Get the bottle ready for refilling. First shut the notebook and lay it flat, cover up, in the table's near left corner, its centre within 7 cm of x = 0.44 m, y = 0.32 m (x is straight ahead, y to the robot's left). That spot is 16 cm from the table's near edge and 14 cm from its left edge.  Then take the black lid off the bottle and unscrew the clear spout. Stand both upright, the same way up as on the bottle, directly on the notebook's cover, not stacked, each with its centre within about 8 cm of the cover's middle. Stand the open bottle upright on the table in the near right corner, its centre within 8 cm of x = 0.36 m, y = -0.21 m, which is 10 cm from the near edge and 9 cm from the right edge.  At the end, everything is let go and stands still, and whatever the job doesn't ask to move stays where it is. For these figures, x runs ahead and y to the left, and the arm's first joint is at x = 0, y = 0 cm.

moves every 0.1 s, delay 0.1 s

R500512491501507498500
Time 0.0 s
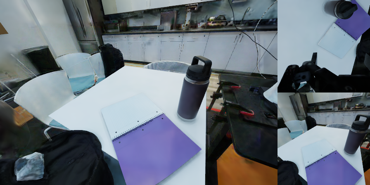C536 R550477370481597484459477411088e669417324

R500523482502514495500
R500534474503521493500
R501541471504524492500
R504543472505526492500
R507542474506526493500
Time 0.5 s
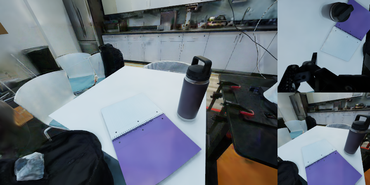C536 R548487360487598487440482422088e668417322

R508540476507527493500
R508539477507527493500
R508539477507527493500
R507539477507527493500
R506540478506527494500
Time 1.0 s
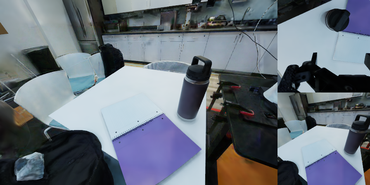C536 R549502349496600494418493444088e667417317

R505541478506527494500
R503530487504520496500
R502528487503518498500
R500525488502518500500
R500525487502518501500
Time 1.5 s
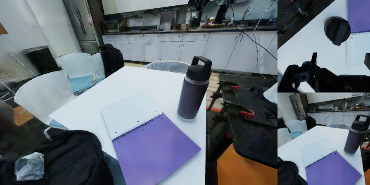C536 R551512341501600499407501464088e664417315

R500520489501513501500
R500518490501512502500
R500515492500511502500
R500514492500511502500
R500513493500510501500
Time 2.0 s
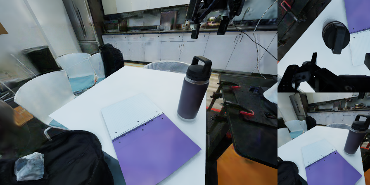C536 R551519337501600500403501477088e663417314

R499512494500509501500
R499511494500508501500
R499511495500507502500
R499511495500507502500
R500510496500506501500
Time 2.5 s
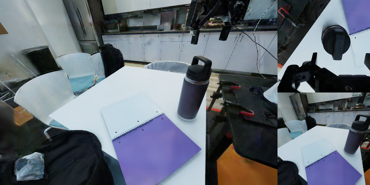C536 R551522334501600500401501486088e663417313

R500507498500505501500
R499505499500504501500
R499503500500503502500
R499503500500503502500
R499503500
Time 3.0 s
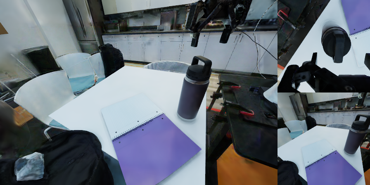C536 R551523333501600500401501488088e662417313

R500503501
hold
hold
hold
R501498500
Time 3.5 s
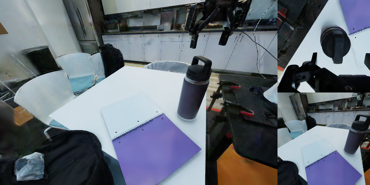C536 R551525334500600499400500490088e662417312

R501498500
R501498500
hold
hold
hold
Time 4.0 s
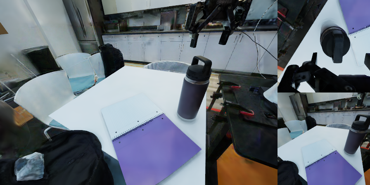C536 R551524334499600500400499490088e662418312

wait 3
R499513500
R498525500
R497537501500499499500
R495543501
R494535501
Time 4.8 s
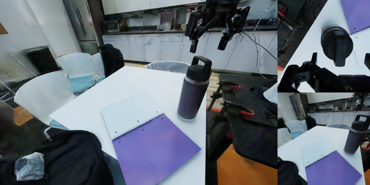C536 R551529334499600501401499490088e661417313

R494532501
R494528501
R494526501
R495520501
R496518501
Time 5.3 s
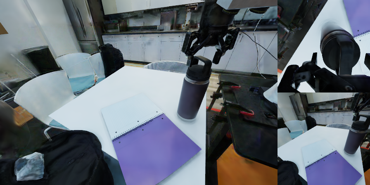C536 R551541334500600499401500490088e654416316

R496516501
R496515501
R496515502
R496514502
R496514502
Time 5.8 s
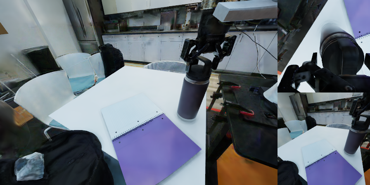C536 R551545333500600499400500490088e650415317

R496514502
R497511502
R497509503
R497506503
R496505503
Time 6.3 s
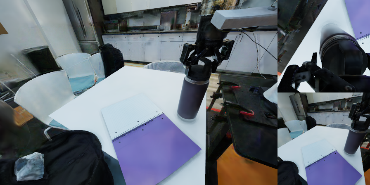C536 R551547333500600499400500490088e648415318

R496504502
R496504502
R497504501
R497502501
R497501500500499500460
